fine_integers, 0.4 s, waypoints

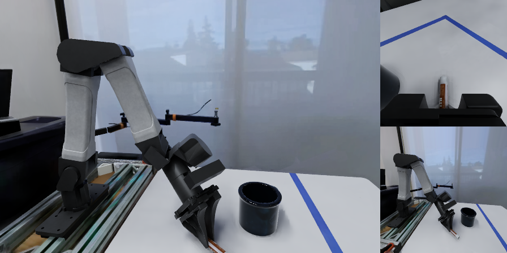R 339 -22 14, 62 -48 -62, -62 -78 -2, 14. Camera 375 -425 403, -17 95 -28, 99 17 -2
33925,-2237,1448,24567,-8709,11964,1445

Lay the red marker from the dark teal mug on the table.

33404,-2851,1635,24298,-8577,11922,811
